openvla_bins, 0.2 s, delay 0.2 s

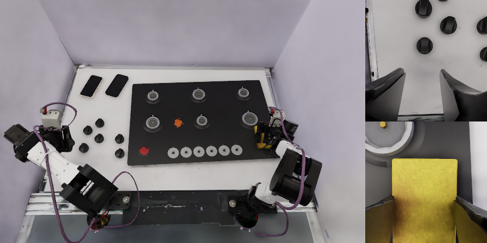R 395 66 1061, -1 -29 96, 100 3 2, 70. L -467 80 886, 1 -26 96, 100 2 -1, 46. Camera 992, 2 -50 -87

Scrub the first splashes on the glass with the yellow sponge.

127 147 122 124 126 129 89 128 128 128 128 128 128 137
